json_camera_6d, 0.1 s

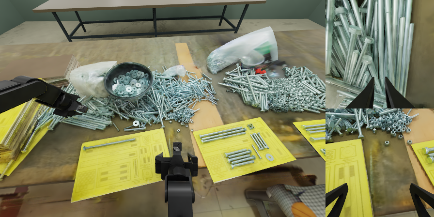R 50 186 489, 4 -22 97, 100 0 -4, 99. L -400 17 602, 9 39 92, -28 89 -35, 16. Camera 557, -1 -60 -80
{"right": {"position": [0.050, 0.186, 0.489], "rotation": [-0.011, -0.976, -0.219, 0.999, -0.002, -0.043], "gripper": 0.099}, "left": {"position": [-0.400, 0.017, 0.602], "rotation": [0.955, 0.228, -0.192, -0.283, 0.893, -0.350], "gripper": 0.016}}

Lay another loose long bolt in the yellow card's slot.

{"right": {"position": [0.050, 0.186, 0.489], "rotation": [-0.011, -0.976, -0.219, 0.999, -0.002, -0.043], "gripper": 0.099}, "left": {"position": [-0.394, 0.029, 0.613], "rotation": [0.952, 0.236, -0.192, -0.293, 0.884, -0.364], "gripper": 0.015}}
